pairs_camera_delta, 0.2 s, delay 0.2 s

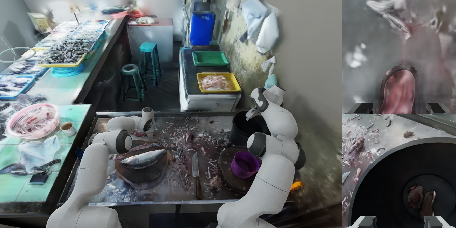R 581 29 1141, -35 68 65, 77 -19 61, 46. L -178 164 1357, -1 69 72, 13 72 -69, 53. Camera 1129, 1 -68 -73

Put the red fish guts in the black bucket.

R: rotation rx=-0.1 ry=-0.1 rz=-0.1 grip=+1 | L: position x=+2 y=+4 z=+13 rotation rx=+0.3 ry=-0.8 rz=-0.5 grip=+2
